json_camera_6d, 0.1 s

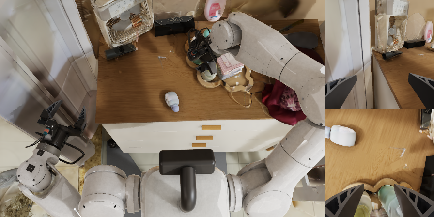R 120 -172 1051, -32 17 93, -37 -93 4, 47. L -312 -8 1011, 25 -81 52, 97 25 -9, 90. Camera 1083, 1 -30 -96
{"right": {"position": [0.120, -0.172, 1.051], "rotation": [-0.871, 0.334, -0.360, -0.371, -0.928, 0.038], "gripper": 0.047}, "left": {"position": [-0.312, -0.008, 1.011], "rotation": [0.059, -0.525, -0.849, 0.965, 0.247, -0.086], "gripper": 0.090}}

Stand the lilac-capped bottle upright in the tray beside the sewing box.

{"right": {"position": [0.111, -0.156, 1.048], "rotation": [-0.802, 0.489, -0.342, -0.516, -0.857, -0.014], "gripper": 0.048}, "left": {"position": [-0.312, -0.008, 1.011], "rotation": [0.058, -0.525, -0.849, 0.965, 0.247, -0.087], "gripper": 0.090}}
